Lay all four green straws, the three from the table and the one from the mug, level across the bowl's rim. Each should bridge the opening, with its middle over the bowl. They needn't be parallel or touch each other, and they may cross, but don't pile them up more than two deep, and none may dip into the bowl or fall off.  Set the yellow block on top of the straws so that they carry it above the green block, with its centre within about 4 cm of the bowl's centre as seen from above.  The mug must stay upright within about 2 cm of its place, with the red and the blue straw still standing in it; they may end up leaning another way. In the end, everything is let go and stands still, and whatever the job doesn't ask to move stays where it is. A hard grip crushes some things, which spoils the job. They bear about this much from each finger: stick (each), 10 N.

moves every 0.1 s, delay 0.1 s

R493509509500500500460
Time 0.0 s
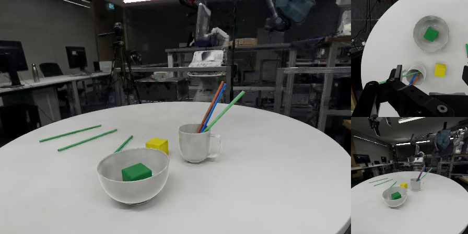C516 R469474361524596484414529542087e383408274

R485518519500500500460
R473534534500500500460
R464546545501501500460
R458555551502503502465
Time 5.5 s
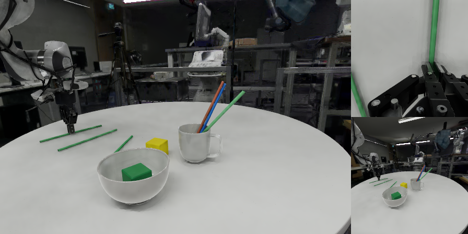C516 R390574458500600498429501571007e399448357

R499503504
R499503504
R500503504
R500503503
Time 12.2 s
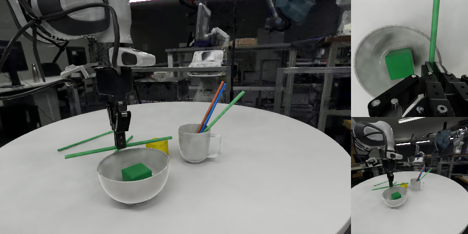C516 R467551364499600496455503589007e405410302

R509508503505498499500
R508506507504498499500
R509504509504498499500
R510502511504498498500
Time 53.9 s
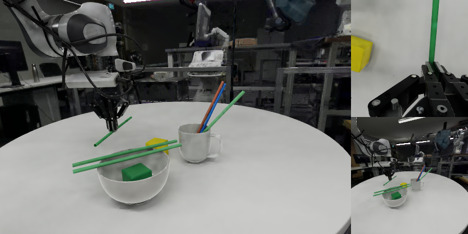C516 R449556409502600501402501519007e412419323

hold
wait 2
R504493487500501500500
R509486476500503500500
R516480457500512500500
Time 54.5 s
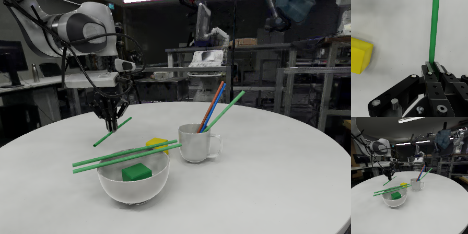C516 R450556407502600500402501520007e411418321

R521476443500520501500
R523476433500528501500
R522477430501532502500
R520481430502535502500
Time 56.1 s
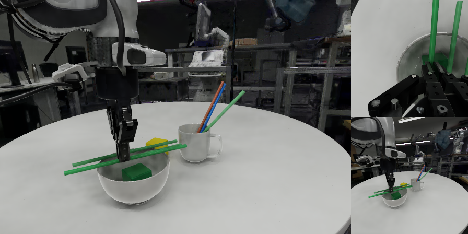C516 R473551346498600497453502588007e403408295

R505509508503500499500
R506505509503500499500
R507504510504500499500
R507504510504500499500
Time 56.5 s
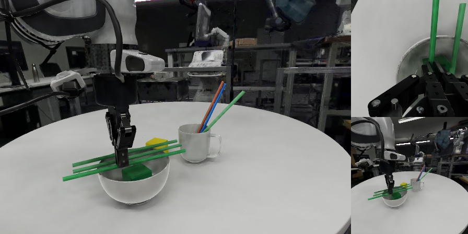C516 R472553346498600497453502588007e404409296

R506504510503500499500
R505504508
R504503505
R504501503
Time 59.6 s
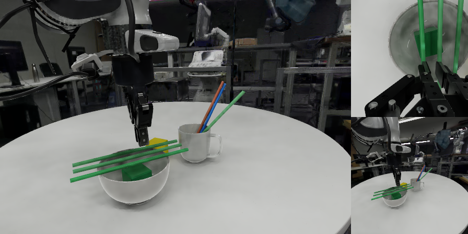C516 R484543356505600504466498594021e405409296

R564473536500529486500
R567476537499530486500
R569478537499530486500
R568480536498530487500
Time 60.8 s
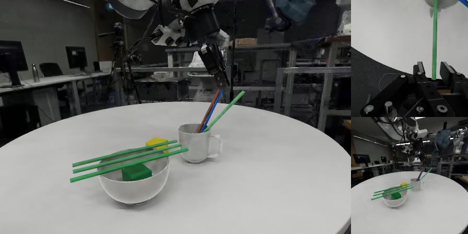C516 R531521379536592486539499592030e422419316

R514506503498504496500
R508505502498503497500
R505504501498502497500
R503503501498502497500
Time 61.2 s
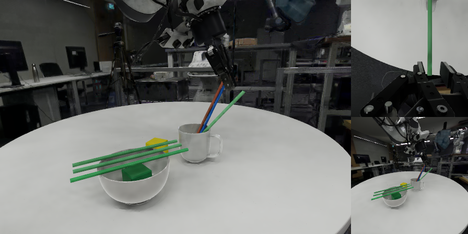C516 R535522380537592484541499591030e424421318

R503504501498501497500
R502504501
R502504501
R502502500
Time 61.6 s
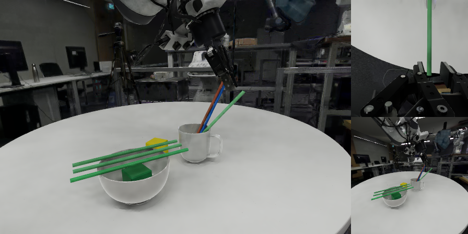C516 R535522380539590482542500591030e425422319

hold
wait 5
R502507500
R505514499
R507518498
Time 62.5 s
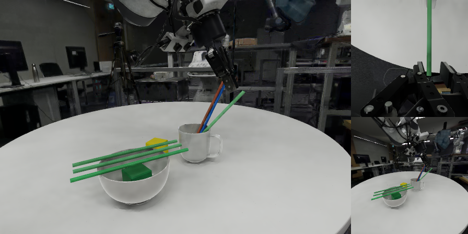C516 R536523380539590481543500590030e425422320

R509520498
R509518499
R509514500
R507509501
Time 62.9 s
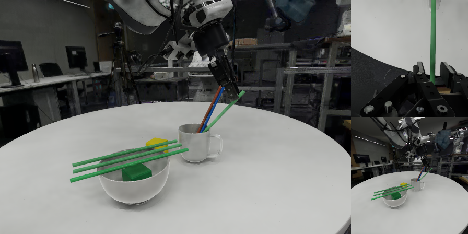C516 R537528379539590481543501590030e427424321

R506504501
R505501502502500500478
R505499502502500500478
R505498501502500500481
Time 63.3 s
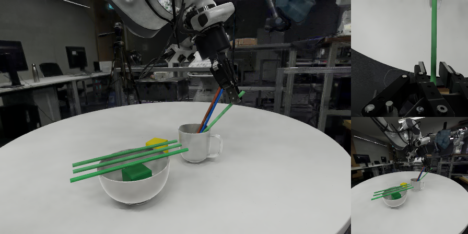C516 R538530379539590481543501590022e428425321

R505499501502500500491
R504499500
R504498500
R508492498
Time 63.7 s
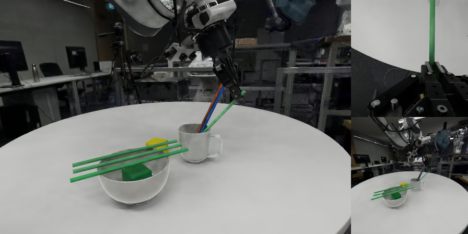C516 R539529378539590481543501590008e428425321

R511486497
R518474493
R523465489
R527456485
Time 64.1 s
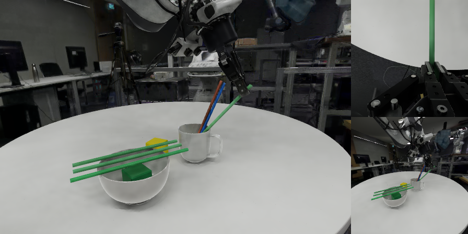C516 R544524377541589481544499590008e429425320

R528450484500499503500
R524453486501498504500
R520459489501498504500
R510476494501498504500
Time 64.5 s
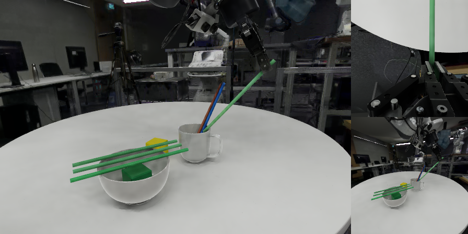C516 R554510372542589480544499590008e430424318

R502489498501498504500
R497499502501498505500
R495503503501498505500
R495504503501498505500
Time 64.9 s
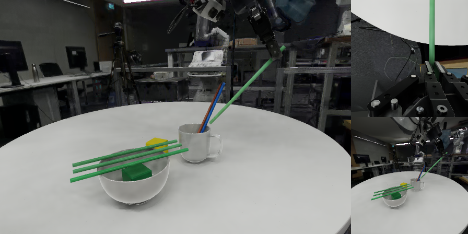C516 R556504371542589480544499590008e431424318

R495504503502498504500
R497503503501498503500
R498502502
hold
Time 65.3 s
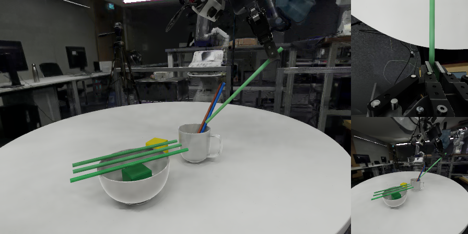C516 R555505371540590481543500590008e431424318

hold
hold
hold
hold
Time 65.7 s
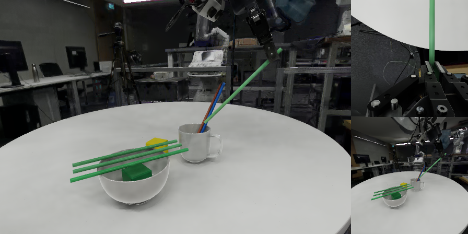C516 R555505371539590482542500591008e431425318

hold
R493504496502495504500
R485508493504490509500
R472518486506483515500
R459527479507478519500
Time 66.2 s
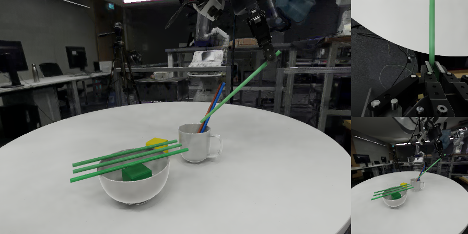C516 R554507372534593486537501593008e432424316

R449533475506475521500
R442536473505474521500
R438539474504473522500
R436541475502473522500
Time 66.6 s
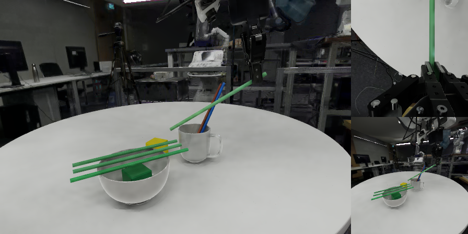C516 R542518366514599498512501599008e432422311

R437541477500473522500
R439542478499474522500
R443541480497475521500
R449542482496477520500
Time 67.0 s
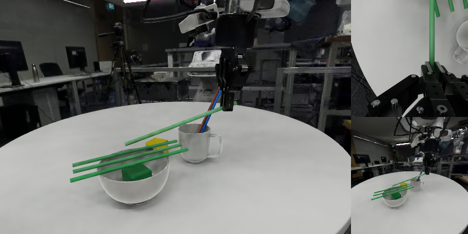C516 R524531360489599498483500599008e433422309

R457541486495479518500
R464539489495481516500
R471536491495485512500
R477532491495488509500
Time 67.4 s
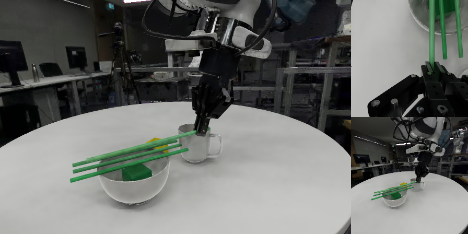C516 R510543357471595490462498592008e436425311

R484528492495492504500
R489525493495495501500
R493520492496497499500
R495517492496498497500
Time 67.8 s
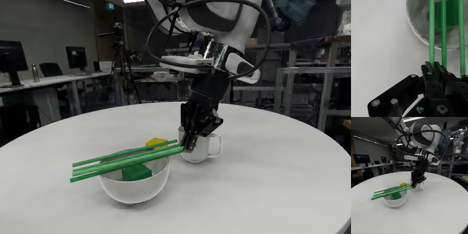C516 R504552357464592486455496589008e440428313

R498511491497499496500
R501508491497499496500
R502505491497499495500
R503504491497499495500
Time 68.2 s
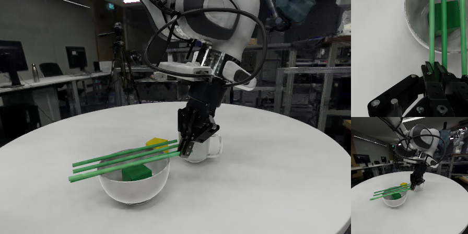C516 R502554357462591485454495589008e440429314

R503504491497499495500
R503504491497499495500
R502503492497500496500
R500501494498501497500
R500498496498502498500
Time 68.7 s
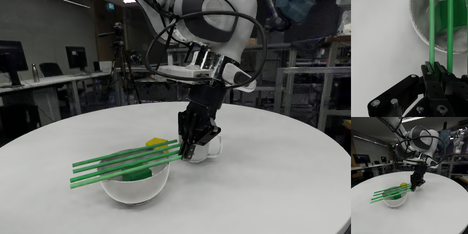C516 R503556356465592484452498588008e440429314

R500496497
R500496498
R500498499
hold
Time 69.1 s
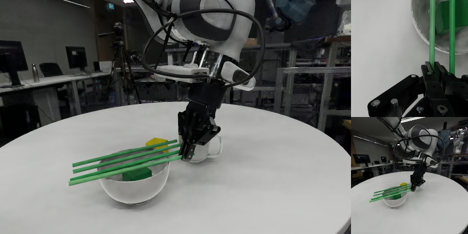C516 R503555355466593483454500589008e439428314

hold
hold
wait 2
R500501501500500500506
R500501501500500500505
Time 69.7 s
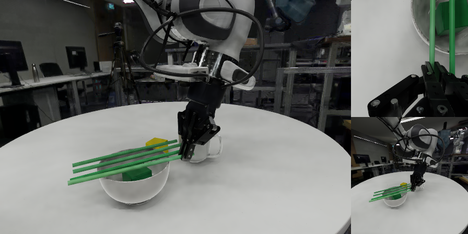C516 R503555355466593483454500589008e439428313

hold
hold
R504491503
R507481505501501499500
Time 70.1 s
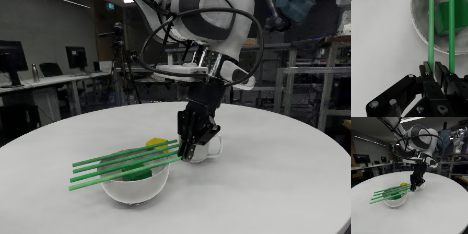C516 R503555355466593483454500589013e439428313

R506470517502512496500
R503462529503522493500
R490468545504530490540
R479479556505535488540
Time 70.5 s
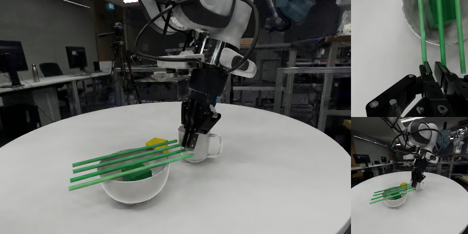C516 R505549360470595487466502594014e436426313

R467494561504537487540
R460504561503538488540
R458510559502537488540
R459511556501537489532
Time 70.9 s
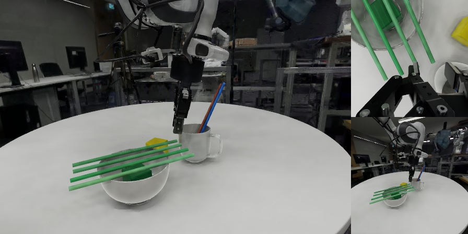C516 R498547379483599498502502600048e428422315

R464513549500533490523
R471514542499530491514
R480517530498525492500
R488521523498521494500
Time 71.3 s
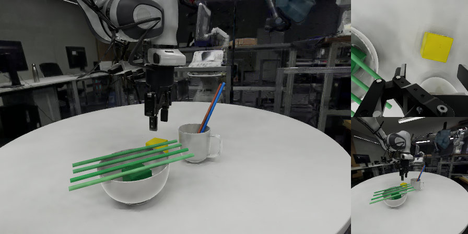C516 R486551396494600502534500594076e423421320

R496523514498515496500
R501525508498509497500
R505518503499505499500
R505511501
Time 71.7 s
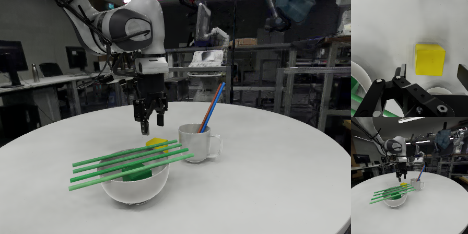C516 R483557400499600501548499588076e421423324

R506505501
R505502502
R504502503
R503502503
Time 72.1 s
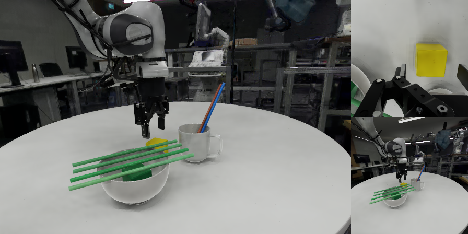C516 R483559400499600501549499587076e422424326

R503502503
R503502502
R503502502
R502501501
hold
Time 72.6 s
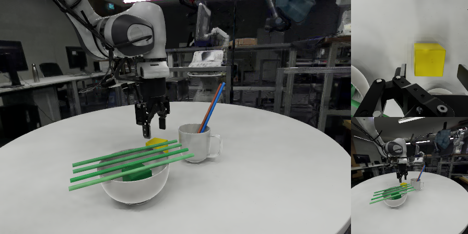C516 R484559401500600501549499587076e422425326

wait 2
R499499498
R499499498
R498499499
R498499499
R498499499
R498499499
R498499499
hold
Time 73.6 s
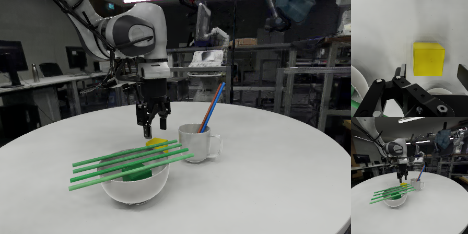C516 R484559401499600501550499587076e423425326

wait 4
R499506501
R498514501
R499521501
R499527501
R501528502
